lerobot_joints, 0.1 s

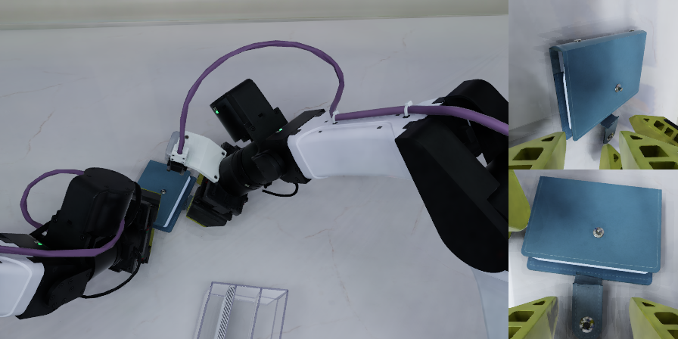R joints 40 120 75 -11 -21 -28, 339 67 27, 16 62 -77, 97 -23 1, 49. L joints -34 82 24 16 -9 -99, 297 135 40, 68 -28 -68, 63 -25 73, 39. Camera -98 -5 710, 58 -2 -82, -3 -100 0
{"right_j1.pos": 40.4, "right_j2.pos": 119.6, "right_j3.pos": 75.2, "right_j4.pos": -10.8, "right_j5.pos": -21.5, "right_j6.pos": -28.4, "right_grip.pos": 52, "left_j1.pos": -34.0, "left_j2.pos": 82.3, "left_j3.pos": 23.8, "left_j4.pos": 15.7, "left_j5.pos": -8.7, "left_j6.pos": -98.6, "left_grip.pos": 41}

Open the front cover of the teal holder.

{"right_j1.pos": 40.8, "right_j2.pos": 120.2, "right_j3.pos": 74.1, "right_j4.pos": -10.0, "right_j5.pos": -20.9, "right_j6.pos": -27.6, "right_grip.pos": 52, "left_j1.pos": -33.9, "left_j2.pos": 83.4, "left_j3.pos": 23.4, "left_j4.pos": 15.8, "left_j5.pos": -9.2, "left_j6.pos": -98.6, "left_grip.pos": 42}
